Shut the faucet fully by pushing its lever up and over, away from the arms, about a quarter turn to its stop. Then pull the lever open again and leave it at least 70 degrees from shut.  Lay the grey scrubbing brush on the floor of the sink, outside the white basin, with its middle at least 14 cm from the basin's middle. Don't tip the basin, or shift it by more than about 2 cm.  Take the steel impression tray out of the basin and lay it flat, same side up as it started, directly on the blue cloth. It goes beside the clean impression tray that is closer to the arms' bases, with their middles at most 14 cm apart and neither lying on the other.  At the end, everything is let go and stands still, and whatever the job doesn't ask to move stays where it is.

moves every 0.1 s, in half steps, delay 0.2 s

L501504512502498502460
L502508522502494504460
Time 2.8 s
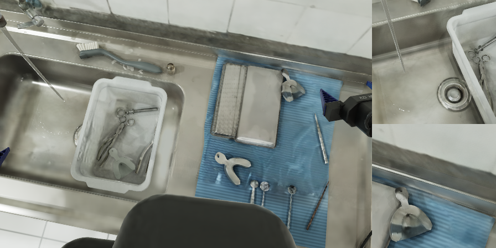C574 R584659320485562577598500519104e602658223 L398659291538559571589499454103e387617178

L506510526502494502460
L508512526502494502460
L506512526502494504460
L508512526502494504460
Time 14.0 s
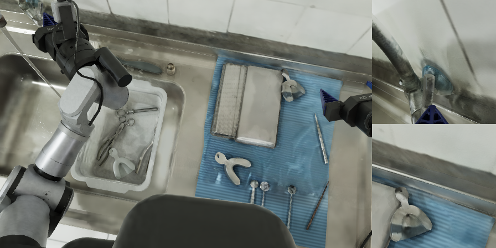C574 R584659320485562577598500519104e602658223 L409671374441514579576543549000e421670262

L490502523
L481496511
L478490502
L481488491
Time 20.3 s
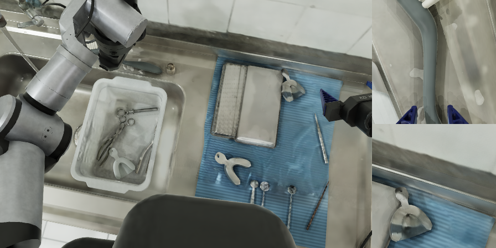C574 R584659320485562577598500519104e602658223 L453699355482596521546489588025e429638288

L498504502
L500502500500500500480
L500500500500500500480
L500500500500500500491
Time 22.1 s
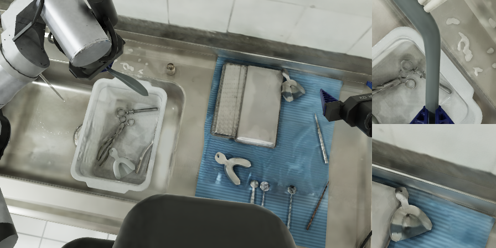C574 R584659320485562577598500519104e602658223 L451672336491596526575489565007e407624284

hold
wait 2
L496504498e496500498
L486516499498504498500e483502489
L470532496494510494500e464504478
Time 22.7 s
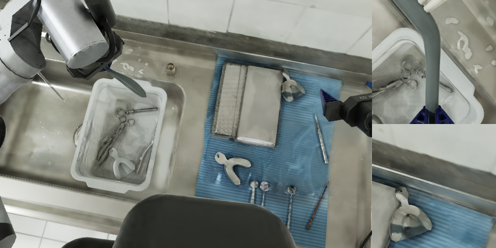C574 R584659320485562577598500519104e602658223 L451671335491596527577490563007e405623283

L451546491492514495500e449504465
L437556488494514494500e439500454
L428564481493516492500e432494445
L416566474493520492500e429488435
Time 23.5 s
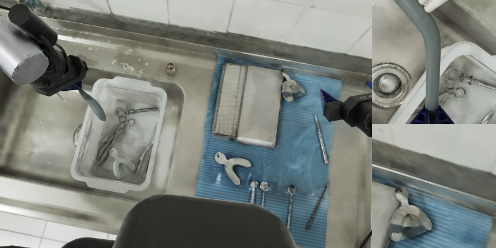C574 R584659320485562577598500519104e602658223 L425692329506598520590485542007e384618263

L401532457504516502500e467446432
L405522459504514506500e478444441
L413514466507512508500e489442451
L424508469507512508500e495446460
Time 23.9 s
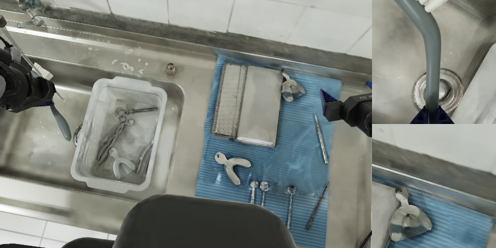C574 R584659320485562577598500519104e602658223 L408698322509597523594485530007e376609251

L436502474505510508500e500456470
L452500479505506508500e501466480
L473500488502504506500e501480488
L489502493e500494496
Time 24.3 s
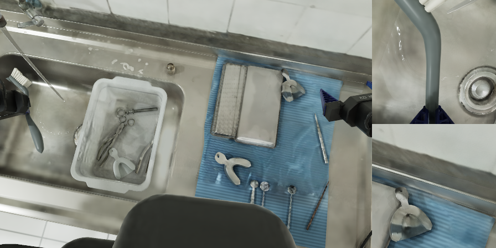C574 R584659320485562577598500519104e602658223 L393698317506596527597488521007e375599244

hold
hold
hold
hold
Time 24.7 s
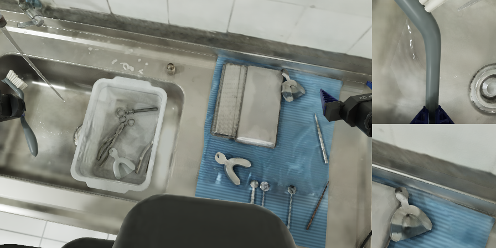C574 R584659320485562577598500519104e602658223 L391699315504596527598490520007e375599243

L496518506e498514504
L491568517502498498500e493554517
L491626519e494598528
L494660506e500620532
L506654494e510614525
L507606489498498502500e511578515
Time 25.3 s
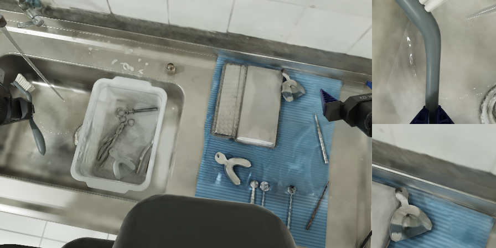C574 R584659320485562577598500519104e602658223 L390716319505596528597489519007e375610247

L504544494e506532506
L500508500
hold
hold
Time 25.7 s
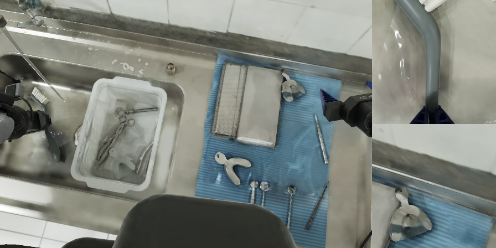C574 R584659320485562577598500519104e602658223 L392733317504596527597490520007e376624250

hold
L498502500498500498527
L498502500498500498527
L497454492500500500516
L497406482
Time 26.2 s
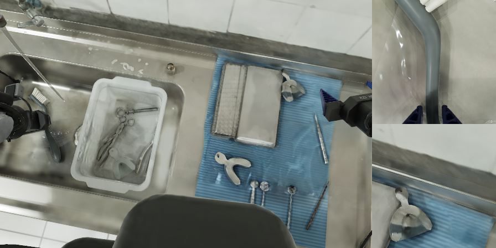C574 R584659320485562577598500519104e602658223 L391734317505596527597490520024e376622249

L494386472
L497392462
L497394462
L495394462
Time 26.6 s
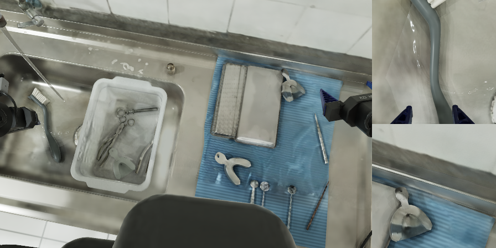C574 R584659320485562577598500519104e602658223 L390715313504596527597490521033e374608245

L498438476
L499484492
L506502496
hold
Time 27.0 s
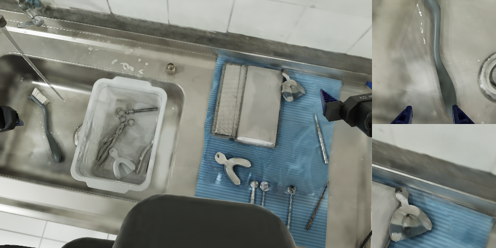C574 R584659320485562577598500519104e602658223 L389699308504596528597490520033e377590239

hold
hold
hold
hold
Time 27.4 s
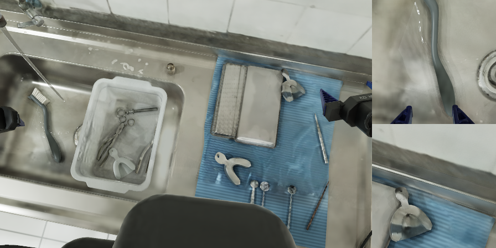C574 R584659320485562577598500519104e602658223 L389699308505596527597490520033e377590239

hold
R496500498500500500460
R492500499500500500460
R490500499500500500460
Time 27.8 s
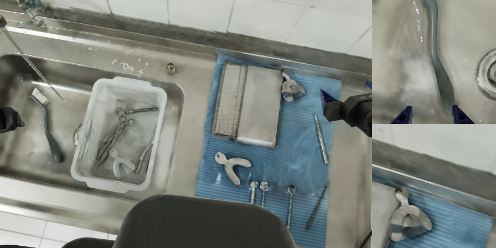C574 R584659320485562577598500518091e602657223 L389699308505596527597490520033e377590239

R490500499500500500470e513486489
R490500499500500500482e517482487
R494504496500498498493
R496502498
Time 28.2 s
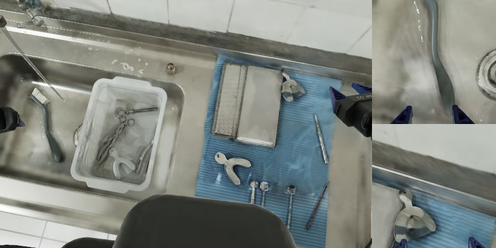C574 R582659320486562577598500518044e603656222 L389699308505596527597490520033e377590239

hold
hold
R494502502498500502500e500500504
R480508507498500506500e497502508
R465516515497498510500e491508517
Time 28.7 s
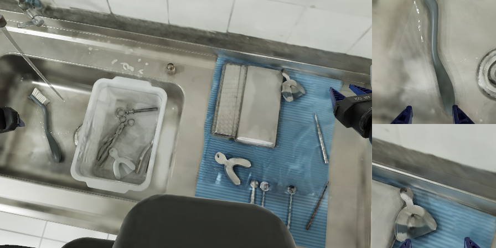C574 R582660320485562577598500519043e604656222 L389699308505596527597490520033e377590239

R448524524495496514500e486512525
R430530531493496519500e480514533
R410536532492494523500e475516540
R390540534492492525500e469518544
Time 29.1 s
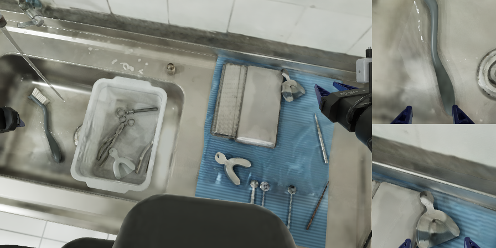C574 R573663323479562575598509520043e602657226 L389699308505596527597490520033e377590239

R372542533488492525500e465516551
R355544526486490523500e460514559
R341544519485486521500e454512561
R330548508483484519500e450508562
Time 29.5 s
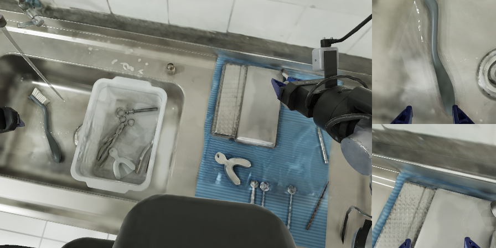C574 R549671330464563569593528523043e595660235 L389699308505596527597490520033e377590239

R323548496483484515500e446504564
R320548481483482511500e442500562
R321552467482480507500e438496561
R328554454484480501500e436490559
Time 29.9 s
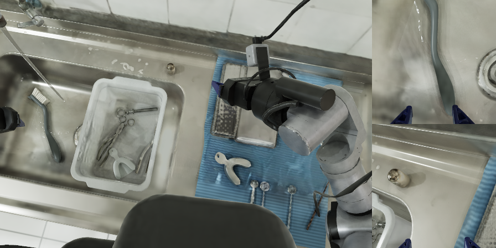C574 R514681331449564557586544528043e585662248 L389699308505596527597490520033e377590239

R339558441488480497500e436486555
R353560432491480493500e437484549
R373566427491482491500e437480545
R390566426495482488500e439478540
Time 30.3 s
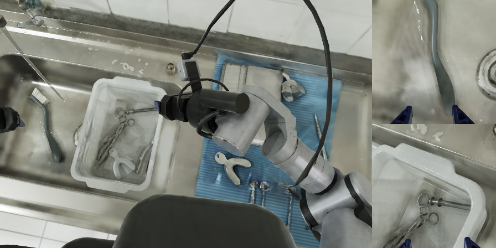C574 R479692321441569542581548534043e572660259 L389699308505596527597490520033e377590239

R413570428499482484500e440476534
R431570431501482484500e444476530
R450566441503484484500e450478524
R466562450505488484500e453478519
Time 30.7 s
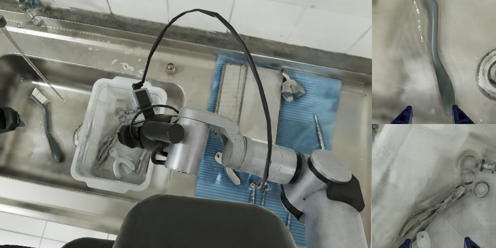C574 R458705305442575533580543542043e560656267 L389699308505596527597490520033e377590239

R477556460507490485500e459480517
R488550469507490485500e467482512
R494540478505492488500e473486510
R497528488503494492500e480490505
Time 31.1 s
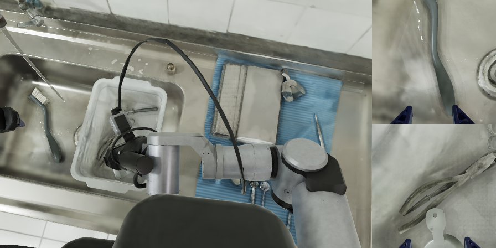C574 R450719294449580530580532551043e550652271 L389699308505596527597490520033e377590239

R498516496504496496500e490494503
R500506500e496496502
hold
hold
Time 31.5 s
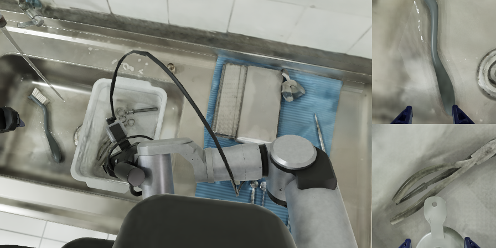C574 R450723293451582530579528554043e547650272 L389699308505596527597490520033e377590239

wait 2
R487514511500498500500
R471530520500494500500
R469542520
R473546520
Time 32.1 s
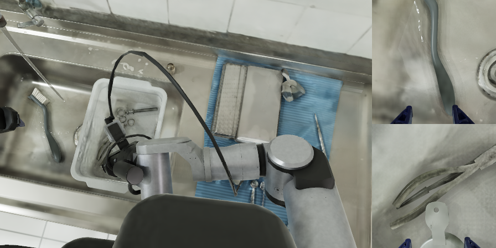C574 R447725294450581529578528556043e545650271 L389699308505596527597490520033e377590239

R487530509500500500460
R500510504500502500460
R502502502500500500472
R500502500498500500480
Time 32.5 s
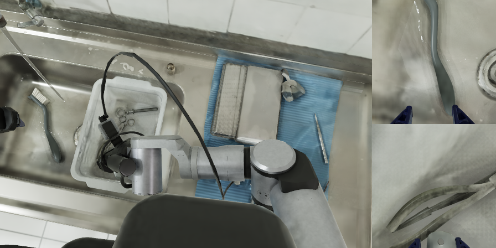C574 R443731297450581529578528557025e539652270 L389699308505596527597490520033e377590239

R500502500498500500481
R502500500500500500481
R500480502
R496460504
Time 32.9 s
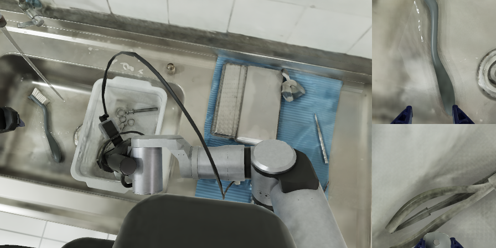C574 R443731297449581529578528556020e540651271 L389699308505596527597490520033e377590239

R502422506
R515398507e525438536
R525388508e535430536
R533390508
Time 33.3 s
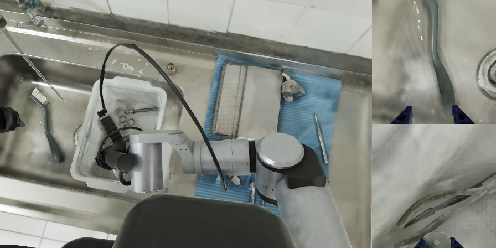C574 R445721298450582529578528556020e542647273 L389699308505596527597490520033e377590239

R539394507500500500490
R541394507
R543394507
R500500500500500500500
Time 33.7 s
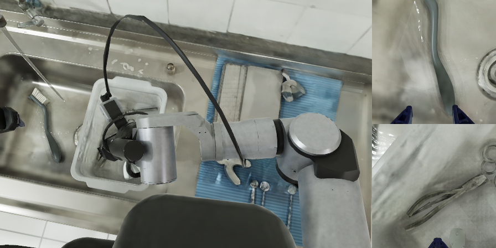C574 R454696300451582529579528555000e551634279 L389699308505596527597490520033e377590239

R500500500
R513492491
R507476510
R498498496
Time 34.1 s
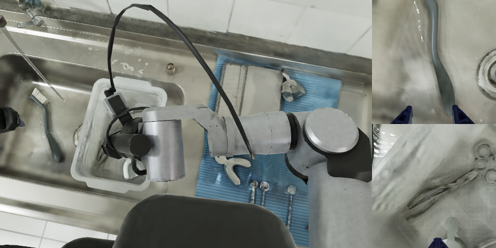C574 R457691301451582529579528555000e554630280 L389699308505596527597490520033e377590239

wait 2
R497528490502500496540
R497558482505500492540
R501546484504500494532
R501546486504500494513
